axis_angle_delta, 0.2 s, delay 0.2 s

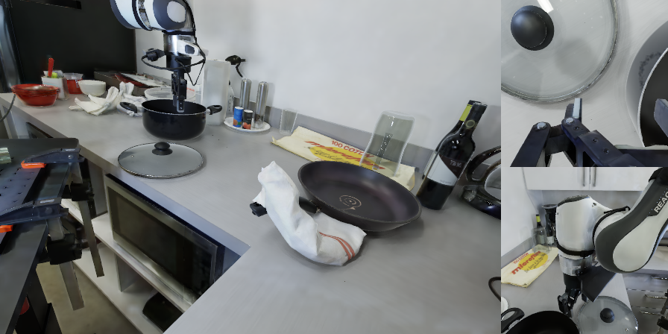R 469 330 141, 0 -1 -100, 1 100 -1, 73. Camera 309 -514 352, 44 79 -43, 90 -42 13

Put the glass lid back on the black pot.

position: -4.2 -6.4 0.6; rotation: 0.89 -0.23 0.40 0.3; gripper: 7.2
